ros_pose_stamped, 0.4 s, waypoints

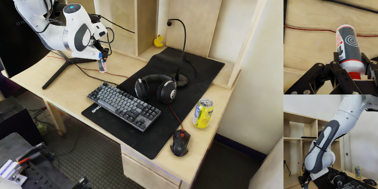R 691 254 112, 43 15 -89, -35 94 -1, 41. Camera 76 -456 624, 62 44 -64, 58 -82 -1
pose: {position: {x: 0.6911, y: 0.2543, z: 0.1115}, orientation: {x: -0.172, y: 0.957, z: 0.037, w: 0.230}}
gripper: {position: 0.0408}

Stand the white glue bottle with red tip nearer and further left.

pose: {position: {x: 0.6247, y: 0.2828, z: 0.0970}, orientation: {x: -0.209, y: 0.951, z: 0.048, w: 0.224}}
gripper: {position: 0.0310}
